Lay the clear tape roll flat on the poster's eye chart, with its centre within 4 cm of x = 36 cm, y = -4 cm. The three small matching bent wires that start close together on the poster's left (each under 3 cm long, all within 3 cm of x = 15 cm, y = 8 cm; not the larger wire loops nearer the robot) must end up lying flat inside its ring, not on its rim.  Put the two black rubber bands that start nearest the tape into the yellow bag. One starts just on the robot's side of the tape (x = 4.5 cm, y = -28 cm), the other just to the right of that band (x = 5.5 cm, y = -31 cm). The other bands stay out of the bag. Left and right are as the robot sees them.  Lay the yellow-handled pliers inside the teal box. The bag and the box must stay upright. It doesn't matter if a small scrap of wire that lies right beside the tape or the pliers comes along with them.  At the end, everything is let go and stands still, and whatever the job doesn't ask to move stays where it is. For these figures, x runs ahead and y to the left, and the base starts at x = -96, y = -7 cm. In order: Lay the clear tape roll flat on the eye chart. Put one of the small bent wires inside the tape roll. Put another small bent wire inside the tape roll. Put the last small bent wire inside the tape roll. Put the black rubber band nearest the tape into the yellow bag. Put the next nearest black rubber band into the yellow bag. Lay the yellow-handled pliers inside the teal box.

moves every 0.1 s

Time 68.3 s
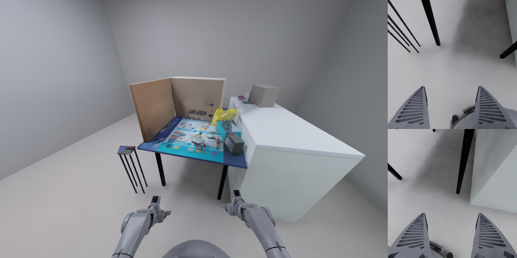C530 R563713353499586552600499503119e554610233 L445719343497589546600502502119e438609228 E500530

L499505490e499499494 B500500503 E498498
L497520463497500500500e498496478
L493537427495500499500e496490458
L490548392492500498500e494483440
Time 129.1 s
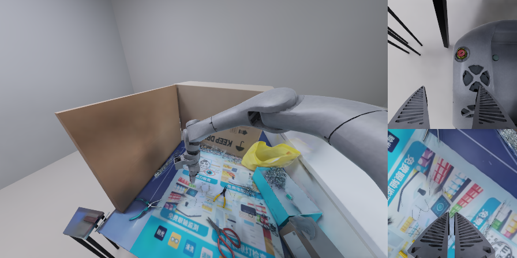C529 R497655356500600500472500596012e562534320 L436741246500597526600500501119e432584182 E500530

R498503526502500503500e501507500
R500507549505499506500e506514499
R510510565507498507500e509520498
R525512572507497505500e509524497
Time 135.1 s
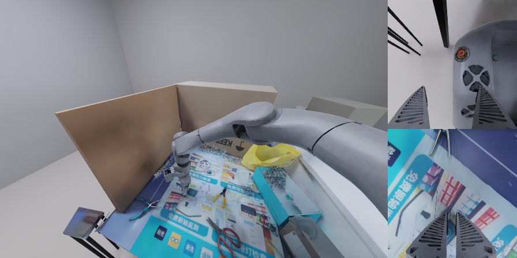C529 R485665346500600499469501595019e551543318 L436741246500597526600500501119e432584182 E500530

R498500502
hold
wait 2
R500501501
R500503500
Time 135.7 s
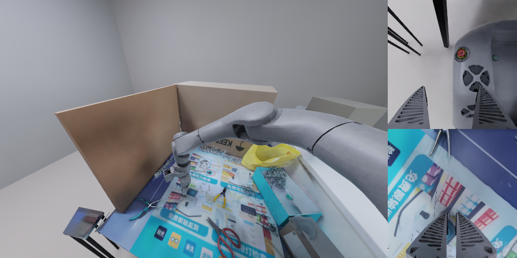C529 R485665346500600500468500595019e551543318 L436741246500597526600500501119e432584182 E500530

R500503500
R500503500
hold
hold
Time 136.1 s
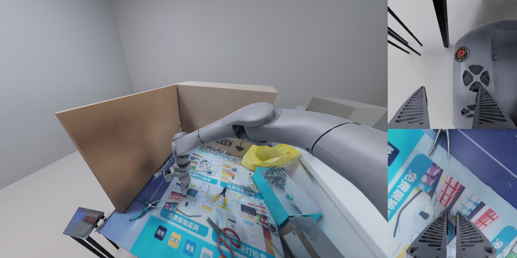C529 R485666346500600500468500595019e551543318 L436741246500597526600500501119e432584182 E500530

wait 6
R500502500500500500495
R500502500500500500495
R500502500500500500495
R500502500500500500495
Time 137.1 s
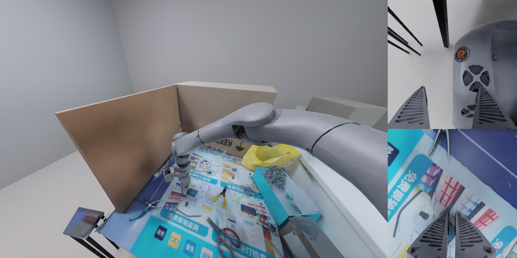C529 R485666346500600500468500595014e551543318 L436741246500597526600500501119e432584182 E500530

R501501500500500500495
R501501499500500500495
R504489504500500500495
R507476509500500500495
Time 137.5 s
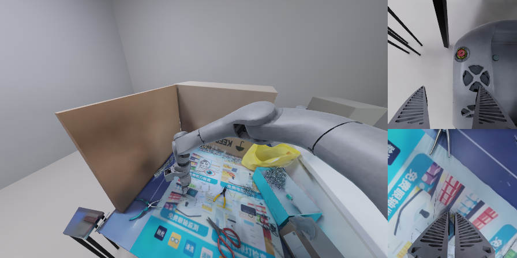C529 R486664347500600500468500595012e552541318 L436741246500597526600500501119e432584182 E500530

R510470515500500500495
R510471518499500500495
R506482513500501500495
R503493508501501500509
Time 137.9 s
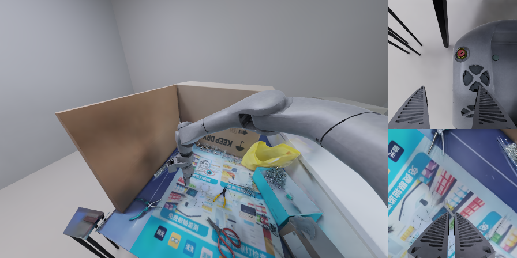C529 R489655352500600499468500595012e555535320 L436741246500597526600500501119e432584182 E500530

hold
hold
hold
R501500506500500501500e502501500
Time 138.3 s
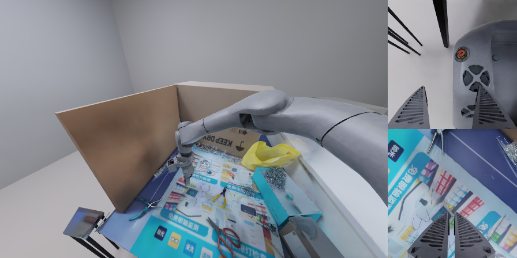C529 R489655353500600500468500595012e555535320 L436741246500597526600500501119e432584182 E500530

R502503523501500503500e505505500
R505506545503500505500e508512500
R515510560505500506500e512517499
R530513567506499504500e515520498
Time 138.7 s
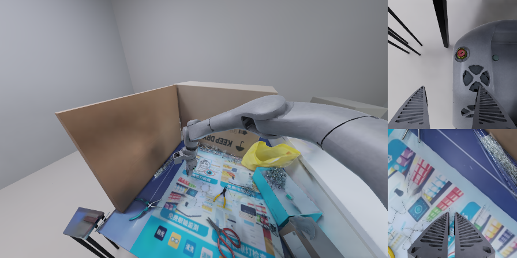C529 R493657373494600506467492594012e559539319 L436741246500597526600500501119e432584182 E500530

R545513566505497502500e515521497
R555513557504497500500e515521497
R559512546504497498500e514519496
R553511531502497496500e511515497
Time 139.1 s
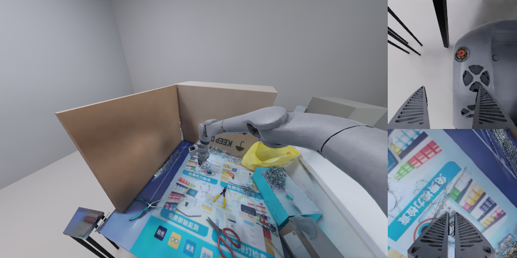C529 R515661396494599513462486592012e564546318 L436741246500597526600500501119e432584182 E500530

R536509516501498497500e506510498
R513505505e504505499
R502503499
R499502498
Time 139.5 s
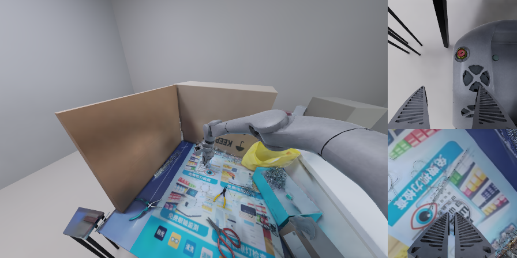C529 R521662399496599514461486591012e566548318 L436741246500597526600500501119e432584182 E500530

hold
hold
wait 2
R499503499
R500505499
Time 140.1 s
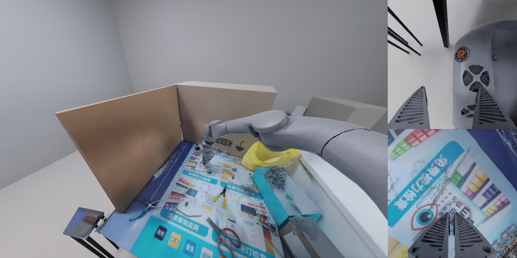C529 R521663398496599513461486591010e566549318 L436741246500597526600500501119e432584182 E500530

R500504500500500500509
R500502501500500500509
R500500501500500500506
hold
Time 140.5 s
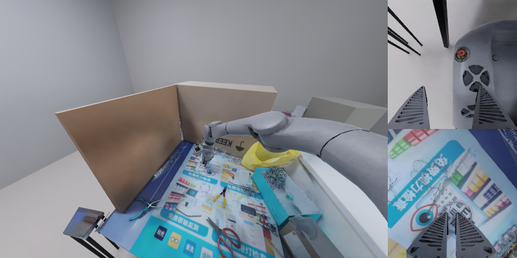C529 R521664398496599514461486591018e566548318 L436741246500597526600500501119e432584182 E500530

R502488497
R504477494
R512464489500501500507
R518457483500501500507
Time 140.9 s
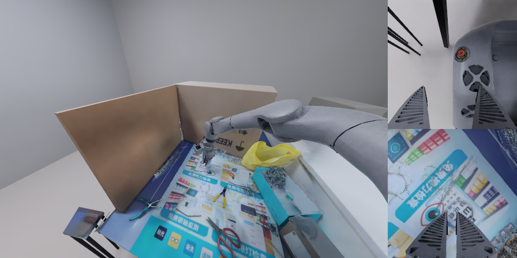C529 R523655393496599512459487590022e574539319 L436741246500597526600500501119e432584182 E500530

R520454481
R520454481
R517462485
R514469489
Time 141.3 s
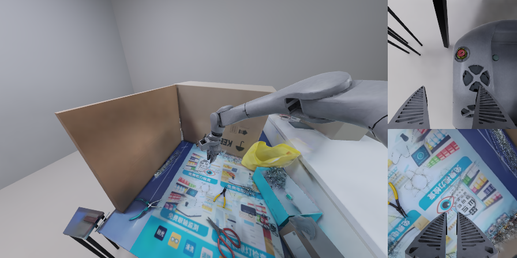C529 R528639385495599513459486590024e585524317 L436741246500597526600500501119e432584182 E500530

R509483494
R505493498
R503499499
R503500499
